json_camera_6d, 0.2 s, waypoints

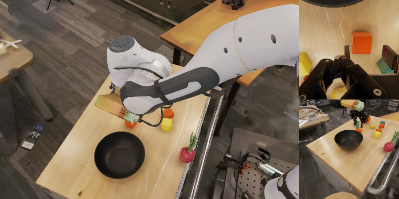R -74 58 895, 0 60 80, -90 -36 27, 57. Camera 817, 0 -60 -80
{"arm": {"position": [-0.074, 0.058, 0.895], "rotation": [-0.446, 0.720, -0.532, -0.895, -0.357, 0.267], "gripper": 0.057}}

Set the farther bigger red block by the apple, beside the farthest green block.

{"arm": {"position": [-0.074, 0.078, 0.924], "rotation": [-0.446, 0.720, -0.531, -0.895, -0.355, 0.270], "gripper": 0.057}}
